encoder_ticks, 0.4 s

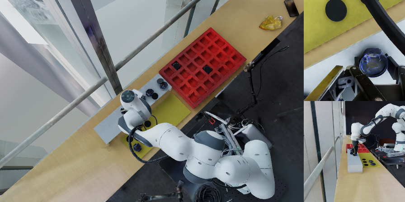R joints 49 49 -37 -92 34 129 26, 653 222 83, 0 -1 -100, 45 89 -1, 49. Camera 341 362 1466, 20 -19 -96, -67 -74 1
2609,2603,1629,1007,2440,3520,2349,49

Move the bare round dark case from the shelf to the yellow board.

2608,2604,1629,1009,2442,3522,2347,9
